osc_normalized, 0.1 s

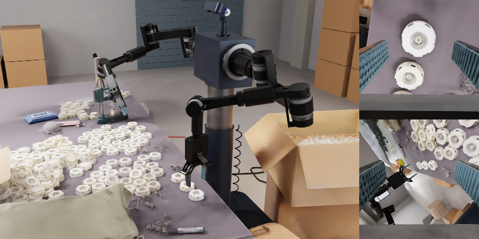R 492 -84 256, -9 85 -53, -38 -52 -77, 80. L 305 415 72, 0 0 -100, 93 36 0, 78. Camera 868 1736 873, -33 -88 -34, -94 35 0

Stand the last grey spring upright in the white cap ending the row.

[0.000, 0.000, 0.000, 0.000, 0.000, 0.000, -0.95, 0.003, -0.002, 0.037, 0.000, -0.006, 0.000, -1.00]
